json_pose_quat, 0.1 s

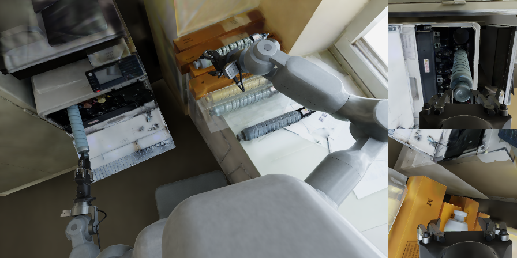R 626 -182 157, 59 35 -73, 59 43 68, 75. L 411 410 13, 100 -9 0, 0 1 100, 33. Camera 113 3 839, 34 -9 -94, -26 -97 0
{"right": {"position": [0.626, -0.182, 0.157], "rotation": [0.191, 0.434, 0.822, 0.315], "gripper": 0.075}, "left": {"position": [0.411, 0.410, 0.013], "rotation": [0.523, 0.522, 0.479, 0.474], "gripper": 0.033}}

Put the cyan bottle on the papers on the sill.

{"right": {"position": [0.614, -0.149, 0.155], "rotation": [0.193, 0.396, 0.831, 0.340], "gripper": 0.076}, "left": {"position": [0.376, 0.402, 0.015], "rotation": [0.525, 0.522, 0.477, 0.474], "gripper": 0.000}}
